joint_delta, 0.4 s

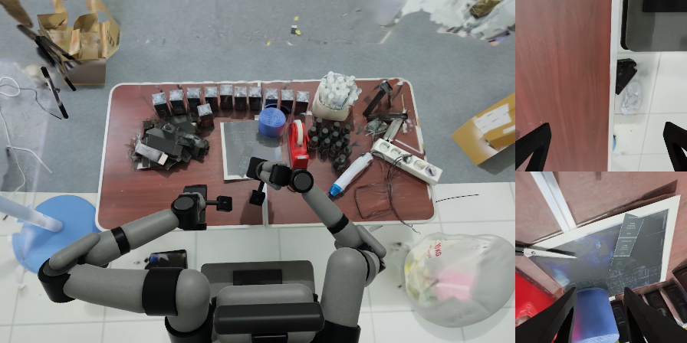R joints -10 29 -31 -125 -74 -33 -85, 446 -6 114, 39 14 -91, 21 95 23, 39. L joints -54 74 -75 -141 -7 58 -58, 295 190 143, -3 1 -100, -100 -2 3, 89. Camera 26 29 1272, 34 -2 -94, -2 -100 2

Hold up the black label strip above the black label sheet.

R437376410642448584444501
